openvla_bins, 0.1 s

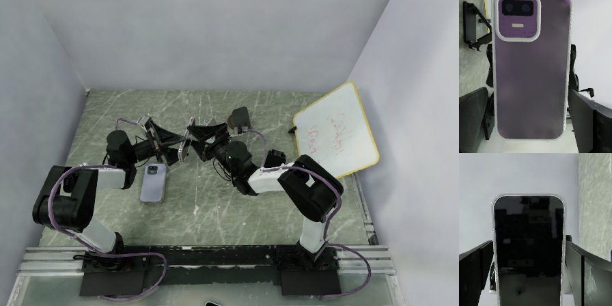R -118 -58 913, -63 -68 38, -5 52 85, 76. L -152 -23 893, 89 -37 28, 4 -53 -85, 87. Camera 954, 4 -52 -85

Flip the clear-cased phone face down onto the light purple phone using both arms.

128 127 129 128 128 128 175 128 128 128 128 128 128 247
